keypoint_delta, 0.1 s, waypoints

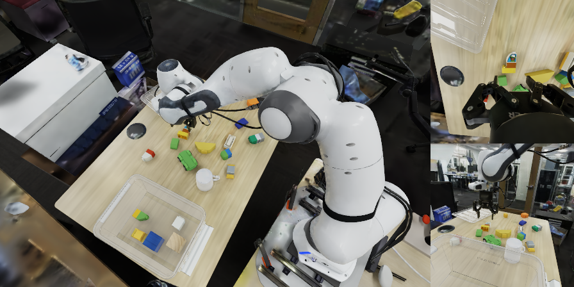R -152 852 583, 0 100 -2, 95 0 -32, 79. Camera 939, 0 86 51, 100 0 0

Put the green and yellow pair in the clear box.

R501503505497500502506500501
